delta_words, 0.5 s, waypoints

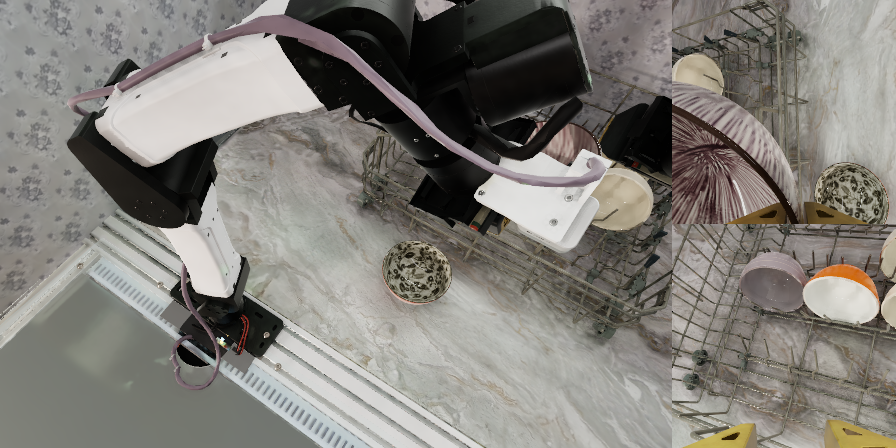R 332 360 332, -1 70 71, 92 28 -27, 27. L 165 341 231, 61 79 3, -52 44 -73, 5. Camera 706, 1 85 53, 100 -1 0

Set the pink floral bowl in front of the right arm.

R left 127 down 79 near 51 tipnear 21 ccw 34 tipright 20 open 5 L left 124 up 84 away 90 tipnear 9 ccw 28 tipright 21 close 5
